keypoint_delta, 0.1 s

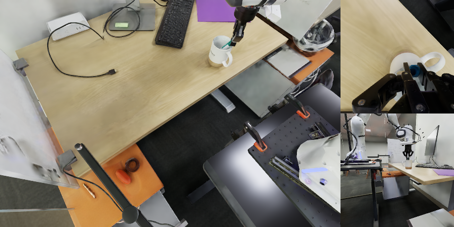R 270 549 613, 0 100 0, -21 0 -98, 19. Camera 676, 1 89 45, 100 -1 0

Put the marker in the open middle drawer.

R500453499497501481505501518
